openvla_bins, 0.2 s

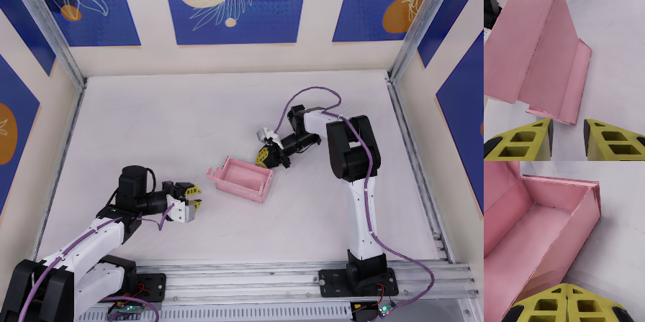R 54 6 1086, -84 48 25, -19 -69 70, 0. L -120 97 931, 85 -8 51, -2 98 18, 25. Camera 964, -1 -51 -86

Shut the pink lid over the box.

128 128 128 128 128 128 0 140 127 127 128 128 128 70
